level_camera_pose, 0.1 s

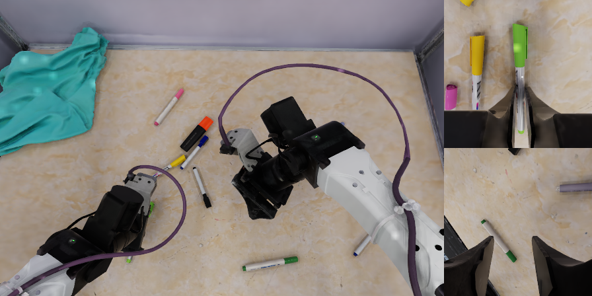R 68 639 125, -51 85 -11, 47 38 80, 49. L -191 730 80, 13 90 41, 96 0 -30, 9. Camera 747, 0 93 36, 100 1 0
R517660281449585489547538580049 L452682270513590541596500470009

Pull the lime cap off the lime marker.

R516660278447583482540543581048 L451680269512591539596500470000
